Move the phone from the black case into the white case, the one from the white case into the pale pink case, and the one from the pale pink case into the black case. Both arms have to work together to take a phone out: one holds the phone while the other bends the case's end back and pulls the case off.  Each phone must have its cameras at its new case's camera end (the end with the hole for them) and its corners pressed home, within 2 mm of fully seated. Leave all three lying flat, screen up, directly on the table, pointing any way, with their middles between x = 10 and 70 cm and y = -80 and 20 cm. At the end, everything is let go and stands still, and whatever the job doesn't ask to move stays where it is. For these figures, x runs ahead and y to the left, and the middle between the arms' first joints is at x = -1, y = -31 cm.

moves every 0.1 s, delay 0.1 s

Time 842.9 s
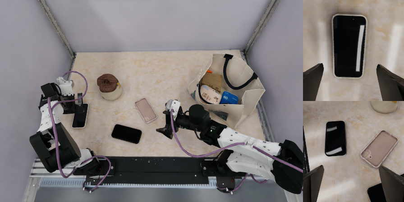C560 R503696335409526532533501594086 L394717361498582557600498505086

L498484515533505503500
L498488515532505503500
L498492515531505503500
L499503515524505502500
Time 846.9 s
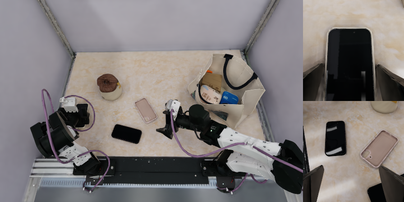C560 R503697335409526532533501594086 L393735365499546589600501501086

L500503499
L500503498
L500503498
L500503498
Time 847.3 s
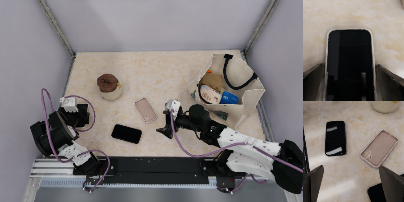C560 R503697335409526532533501594086 L393735365499545589600501501086

L500503498
L500503498
L500503498
L500503498
L500503498
L500503498
L500503498
L500503498498499500474
L500503498498499500474
L500502499499499500481
L500502498499500500486
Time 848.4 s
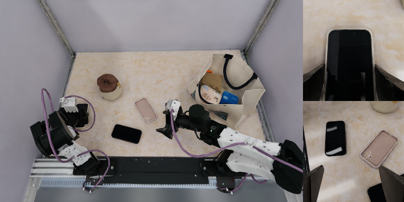C560 R503697335409526532533501594086 L393735365499545589600501501075

L500502498499500500486
L500502499499500500486
L500502499
L500502499
L501490499
L501478499
L505463497499503500490
L507449498501506501490
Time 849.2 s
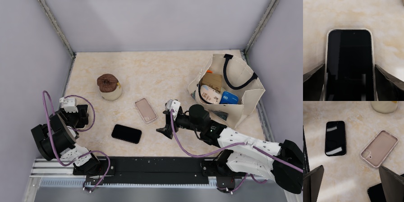C560 R503697335409526532533501594086 L394735363498549587600499502075

L515446498505514502490
L524451495506521502490
L524467496506520500490
L532473492505524499490
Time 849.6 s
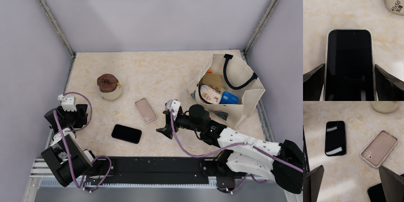C560 R503697335409526532533501594086 L398725358504551586600500495075

L535470492507527500490
L527465498510524501490
L529460498513526502490
L532460495513528501490
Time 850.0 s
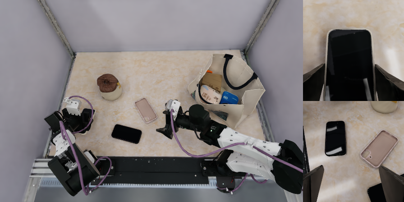C560 R503697335409526532533501594086 L407725352521555581597496478075

L527464498512524501490
L531462495512526500490
L535462493512528499490
L530465496512523499490
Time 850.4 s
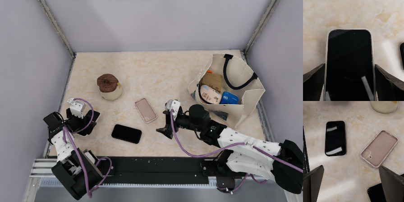C560 R503697335409526532533501594086 L414721347536555575591496460075

L534464494513525498490
L539464492513527497490
L545462491513531497490
L549462492513532496490
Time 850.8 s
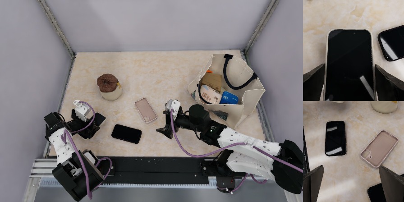C560 R503697335409526532533501594086 L422718342551556566581495442075

L551465493512532494490
L551467495511531493490
L551467499511529492490
L550468503510528492490
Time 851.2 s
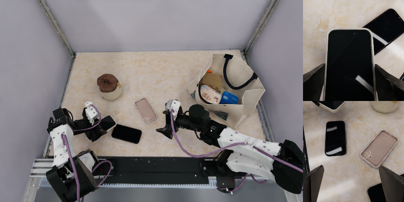C560 R503697335409526532533501594086 L436715336569555547558496419075

L550470507510527491490
L550471511508525491490
L550472516507524490490
L551473520507523490490
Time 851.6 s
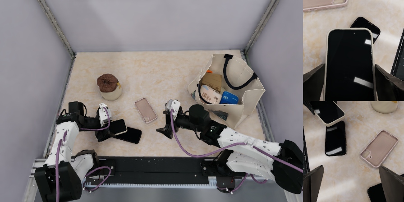C560 R503697335409526532533501594086 L450713333581555522530496405075

L551473523508523490490
L552474523508523490490
L553473523508524490490
L551473522508522489490
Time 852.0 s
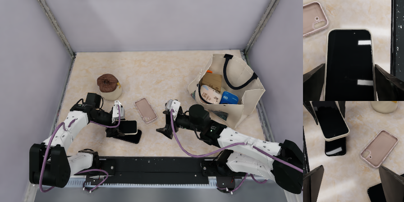C560 R503697335409526532533501594086 L464713334584554498503492400075

L540474519507516489490
L536475516507514489490
L533475513507514488490
L534475513506514488490
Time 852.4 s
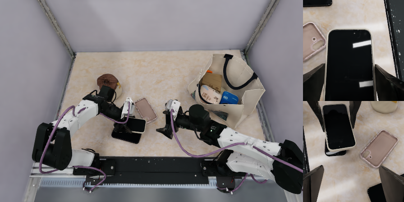C560 R503697335409526532533501594086 L473713337582554484486492401075

L531476510505513488490
L526476507504510488490
L524475506503509488490
L523475506503508488490
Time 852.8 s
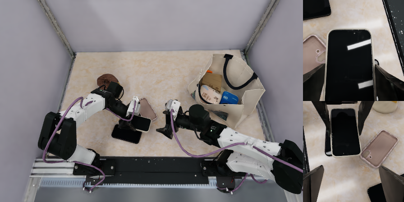C560 R503697335409526532533501594086 L478713339580555476476494403075

L523475506502508488490
L523475505502507488490
L524475505502507488490
L522475504502506488490
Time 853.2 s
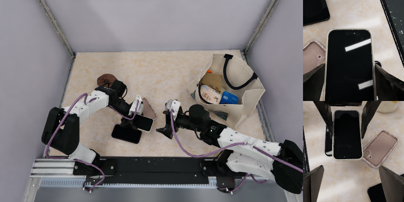C560 R503697335409526532533501594086 L481713340579555472470494405075

L519476504502505488490
L516476504501503488490
L515476504501502488490
L515476505501502488490
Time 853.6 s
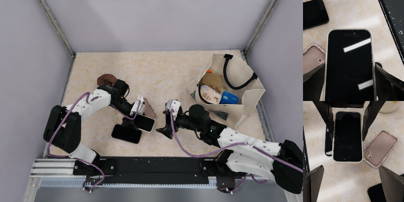C560 R503697335409526532533501594086 L482713340578555469467495406075

L516476505501502488490
L515477504501502488490
L512483500499502490490
L508489498498501492490
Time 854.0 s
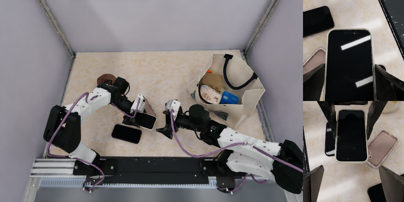C560 R503697335409526532533501594086 L484709341580552470466498406075

L506492498499501494490
L504495499499500496490
L502497500
hold
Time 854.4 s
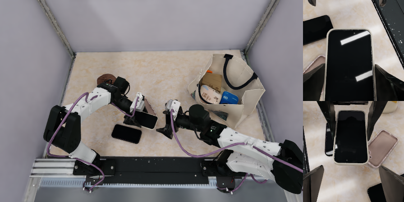C560 R503697335409526532533501594086 L486707341582547468465498406075

hold
hold
hold
hold
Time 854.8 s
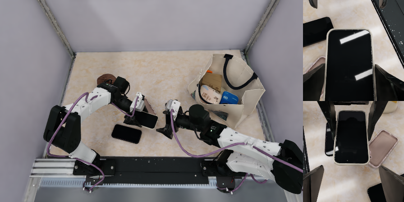C560 R503697335409526532533501594086 L486707341583546468465499406075

hold
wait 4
R489501504500500501500
R480502508499500502500
R480500508
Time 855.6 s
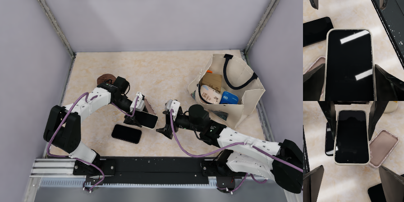C560 R502698335409527531533502595086 L486707341583546468465499406075

R478492512501502505500
R477479515503502509500
R475476517504502510500
R477479515503502509500
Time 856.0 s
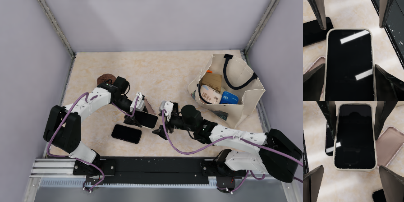C560 R497703336409530529532504595086 L486707341583546468465498406075

R481480513503502508500
R484481510503502507500
R487484510503502507500
R488488509503502506500
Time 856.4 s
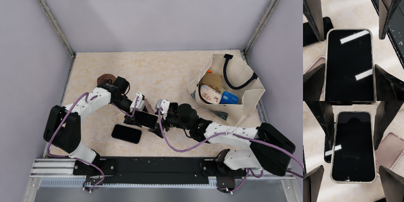C560 R493703338409528529532505595086 L486707341583546468465499406075

R489490509503502506500
R490491508502502506500
R492489507502502506500
R493488506502502505500
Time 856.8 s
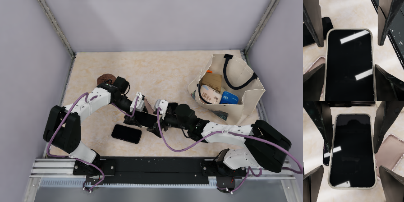C560 R492704339408527530532504595086 L486707341583546468465499406075

R495488505502502504500
R495490505502501504500
R496490505501501504500
R496490505501501504500
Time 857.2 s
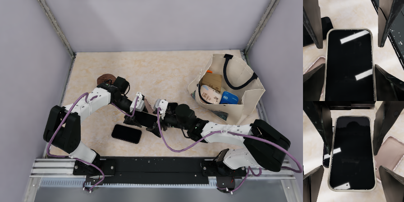C560 R491703339408525530532504595086 L486707341583546468465498406075

R497491505501501503500
R497492504
R498494504
R498495503
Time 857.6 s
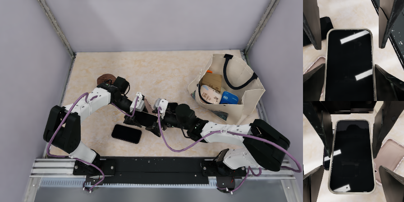C560 R490702340408523531533504594086 L486707341583546468465498406075

R500498502
R500500502
hold
hold
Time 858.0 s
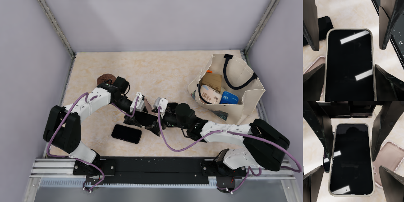C560 R490701340408522531533504594086 L486707341583546468465499406075

hold
hold
R501503500500500500488
R500506500500500500488
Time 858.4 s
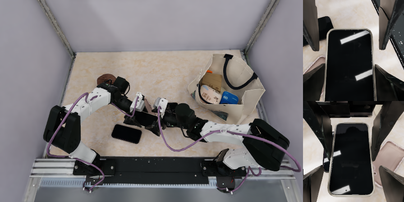C560 R490701340408522531533504594085 L486707341583546468465499406075

R500509500500500500491
R501510499
R502509498
R503507497
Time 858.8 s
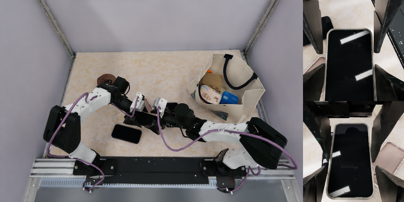C560 R489702341407521531533504594074 L486707341583546468465499406075

R503508497
R504509497
R504510496
R504510496
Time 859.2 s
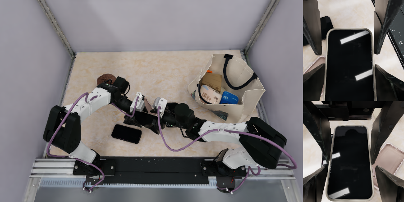C560 R489701341407520531533504594074 L486707341583546468465499406075

R504509496
R503506498
R501502499
R501502499
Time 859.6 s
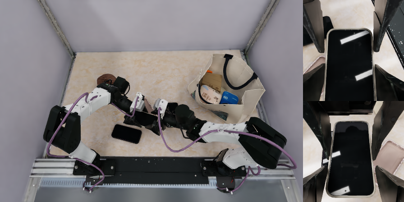C560 R489703340407521531533504594074 L486707341583546469465498406075

R501502499
R501502500
R501502499
R501502499
R501502499
R501502500
R501502500
R501502499
R501504498
R501507497
R502509498
R502510498
R502512499
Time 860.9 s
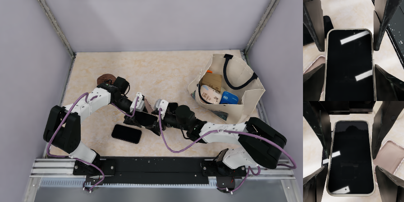C560 R490703340407520532533504594074 L486707341583547469465498406075

R502514499
R503516499
R504517498498500497500
R503517498498500497500 L501498500
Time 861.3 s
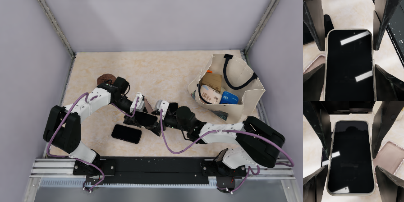C560 R490704340407518532533503594074 L486708341582548469465498406075

R503516497498500496500 L501498500
R503515498497500496500 L501498500
R503515498497500495500 L502498499
R503515498497500495500 L502498499
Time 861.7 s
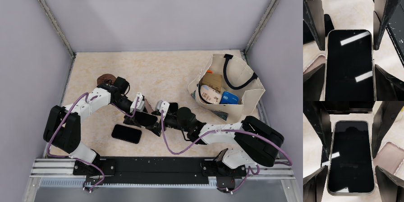C560 R490704340407517532533503594074 L486708341582548469465498406075

R503515498497499495500 L502498500
R503515498497500495500 L501498500
R503514498497500495500 L501498500
R502513497497499496500 L502498499
R503512498498500496500 L502497499
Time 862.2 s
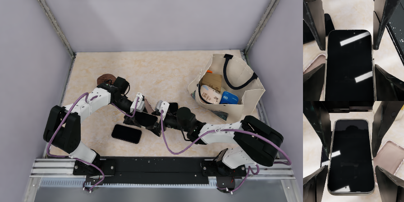C560 R490705340407518532533504594074 L486708341582548469465499406075

R503511498498500496500 L502497499
R502509497498499497500 L502497499
R502508498499500497500 L502497499
R502506499 L502497499
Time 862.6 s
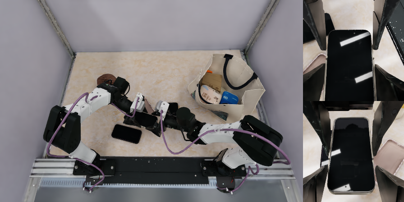C560 R490706340407519532533504594074 L486708341582549469465499406075

R502506498 L502497499
R502505500 L502497499
R502504499 L502497499
R501503499 L502497499
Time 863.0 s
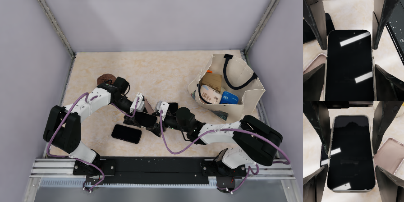C560 R490707340407520532533504594074 L486708341582549469465499406075

R501502500 L502497499
L502497500
L502497500
L501497500
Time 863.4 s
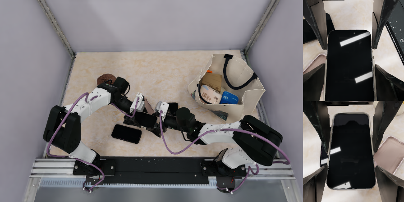C560 R491707340408521532533504594074 L486708341582548469465499406075

L501498500
L501498500
L502498499
L502498499
R499498501497500502500 L502498499
R500498501494500503500 L501498500
R499498500493499503500 L501498500
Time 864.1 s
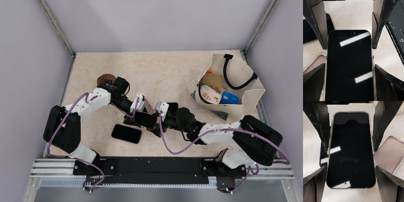C560 R491708340408522532533504594074 L486708341582548469465499406075

R499498499492499504500 L501498499
R498497499494499503494 L501498499
R497496499496499503494 L501498499
R497496499497499503495 L501498499
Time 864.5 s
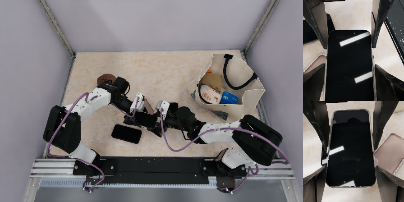C560 R491709340407522531533508594074 L486708341582548469465499406075

R497495499497500503505 L501498499
R497495500497500503500 L501498499
R497495500498500502500 L501497500
R498496501 L501497500
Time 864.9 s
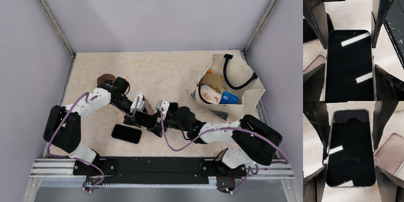C560 R491709339407522530532510594074 L486708341582548469466497406075

R498497501502500501500 L502497501
R497497501504500500500 L502497501502501498490
R498499501506500499490 L502497501502501498490
R498500501508501498490 L502497501502501498490
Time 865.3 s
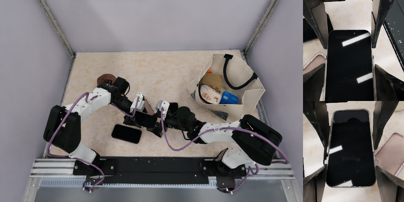C560 R491709339407522529532511594074 L486708340582548469466496406075

R499499502507501498490 L502498501
R499499502507501498490 L502498501
R499499502506501499490 L502498500
R499500502506501499490 L502498500
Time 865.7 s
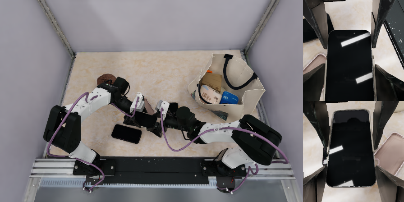C560 R491709339407522530533510594073 L486708341582548469466497406075

R499500501506501499490 L502498500
R499499501506501499490 L502498500
R499499501506501499490 L502498500
R499499501505501499490 L502498500
R499500501505501499490 L502498500
R499499501505501499490 L502498500
R499500501505501499490 L502498500
R499500501505501499490 L502498500
R499499501505501499490 L502498500
R499499501505501499490 L501498500
R499499501505501499490 L501498500
R499499501506501499514 L501498499
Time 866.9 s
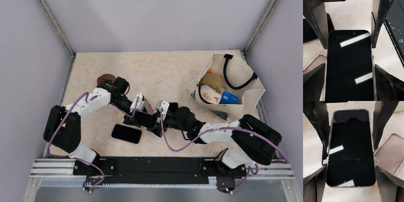C560 R491709340407522530533509594073 L485708341582548469466498406075

R499499500507501498500 L501498500
R499499500509501498500 L501498500
R498498497510499497489 L502498500
R497498496511498497488 L502498500
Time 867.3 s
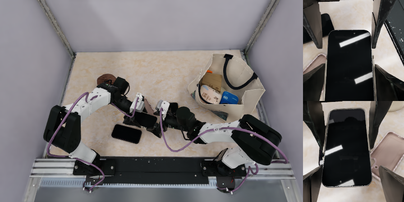C560 R491709341408523533535508593084 L485708341582548469465499406075

R498498496512498497491 L501498500
R499498498511499498494 L501498498
R499497498510499498494 L501498498
R499497498509499498495 L500498497
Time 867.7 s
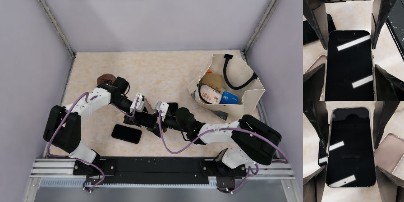C560 R491709340408523533535504594074 L486708341582548469465501406075

R499497498509499499505 L500498497
R498497498508499499500 L500498497
R498497497508499499500 L500498497
R498497498508499499500 L500498497
R499497498506499500500 L500498497
R499498499503499500500 L500498498
R499498499502499501490 L500498498
R499498499500499502490 L500498498
